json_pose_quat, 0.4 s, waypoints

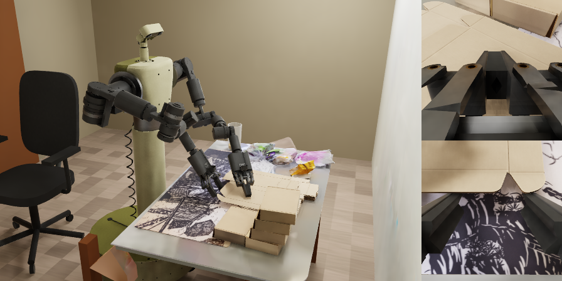R 427 -160 37, 57 -5 -82, -9 -100 -1, 60. L 559 -141 46, 45 -70 -56, -84 -54 0, 0. Camera 953 -1672 864, -33 88 -34, 94 35 0
{"right": {"position": [0.427, -0.160, 0.037], "rotation": [0.010, 0.952, -0.042, 0.302], "gripper": 0.060}, "left": {"position": [0.559, -0.141, 0.046], "rotation": [0.227, 0.775, -0.422, 0.413], "gripper": 0.000}}

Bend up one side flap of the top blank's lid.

{"right": {"position": [0.441, -0.162, 0.049], "rotation": [0.010, 0.952, -0.045, 0.303]}}
